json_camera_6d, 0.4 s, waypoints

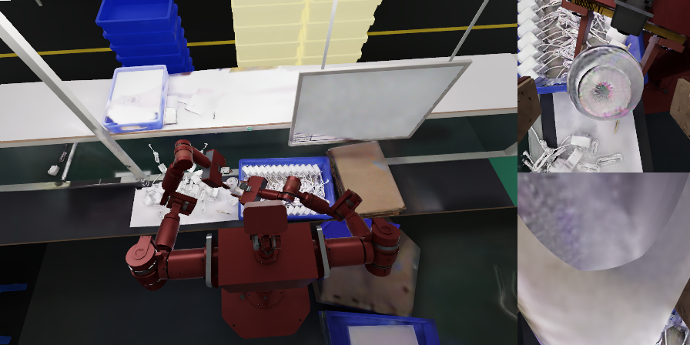R -105 77 1285, -80 -11 59, 38 -85 36, 64. L -138 29 1204, 50 44 74, -6 88 -48, 74. Camera 1401, -1 -47 -88
{"right": {"position": [-0.105, 0.077, 1.285], "rotation": [-0.467, -0.512, -0.721, 0.381, -0.852, 0.358], "gripper": 0.064}, "left": {"position": [-0.138, 0.029, 1.204], "rotation": [0.862, -0.192, -0.468, -0.064, 0.876, -0.477], "gripper": 0.074}}

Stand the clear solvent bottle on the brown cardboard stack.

{"right": {"position": [-0.035, 0.021, 1.328], "rotation": [-0.365, -0.652, -0.664, 0.608, -0.707, 0.360], "gripper": 0.024}, "left": {"position": [-0.138, 0.030, 1.204], "rotation": [0.862, -0.192, -0.468, -0.064, 0.876, -0.477], "gripper": 0.074}}
